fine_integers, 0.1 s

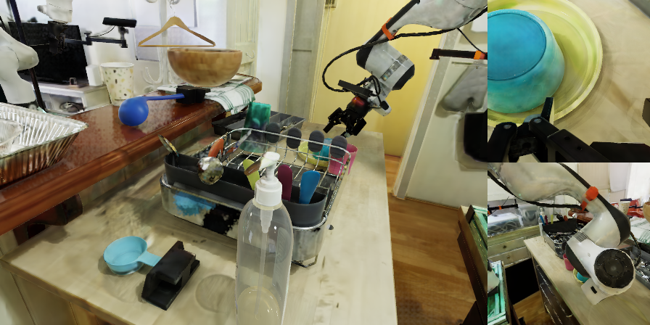R 503 -385 34, 50 45 -74, 68 -74 0, 84. Camera 399 615 390, 36 -82 -44, -91 -42 3
50298,-38501,3358,-25246,-9833,-9843,8427

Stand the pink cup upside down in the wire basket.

48455,-39268,7492,-25182,-9797,-9879,8440
